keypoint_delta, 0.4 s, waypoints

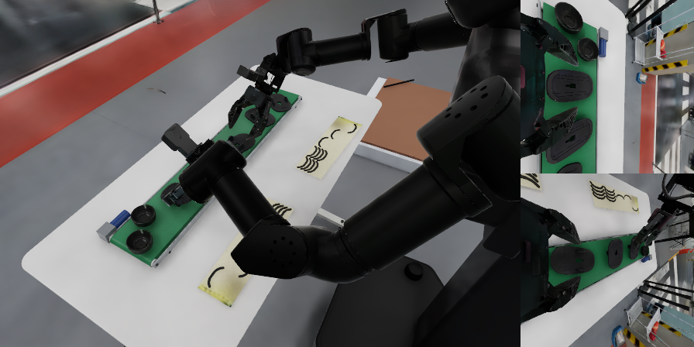R -73 732 885, -49 74 -46, -69 -1 73, 80. L -235 736 657, -56 76 33, 50 -1 87, 96. Camera 799, 0 72 70, 100 0 0

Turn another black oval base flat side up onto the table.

R493518493497501502503501496 L506474491500499500500498500
